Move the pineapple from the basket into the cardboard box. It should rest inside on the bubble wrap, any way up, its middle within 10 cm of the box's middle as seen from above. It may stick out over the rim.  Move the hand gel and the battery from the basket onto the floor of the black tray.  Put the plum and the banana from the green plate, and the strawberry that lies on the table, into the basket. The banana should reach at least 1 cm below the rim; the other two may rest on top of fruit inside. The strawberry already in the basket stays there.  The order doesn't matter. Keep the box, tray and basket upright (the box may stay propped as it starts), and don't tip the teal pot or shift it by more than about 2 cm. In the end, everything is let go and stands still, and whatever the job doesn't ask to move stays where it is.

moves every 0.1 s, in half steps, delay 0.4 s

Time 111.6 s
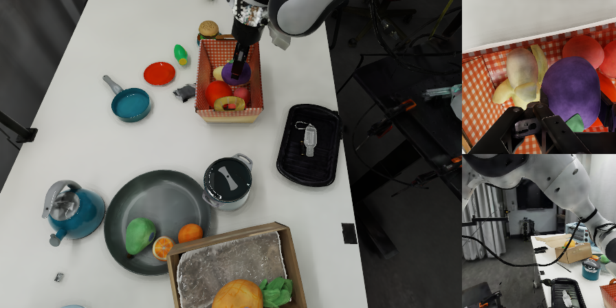C563 R504648388483598497482494402051e615525369

R503488495500500500511
R504488498
R504488498
R504490498
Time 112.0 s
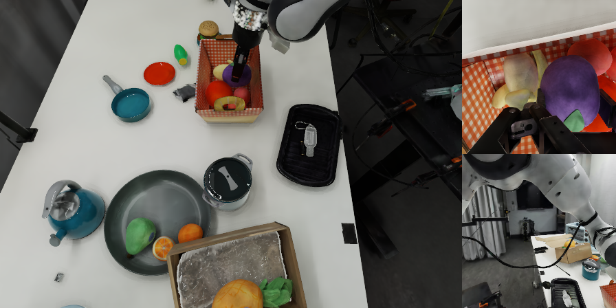C563 R504651389483598498482495402057e614526369

R506492499
R506496499
R506500499
R506502499
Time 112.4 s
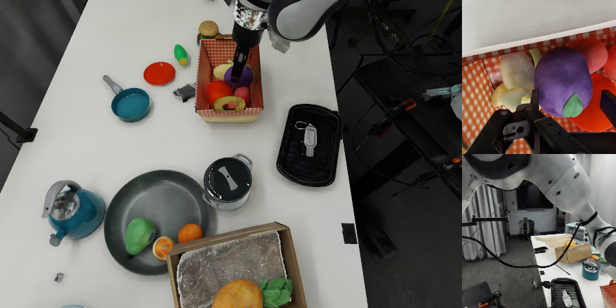C563 R504650389482598498482495402068e614526369

R504502501
R507478500
R511454502
R517418504
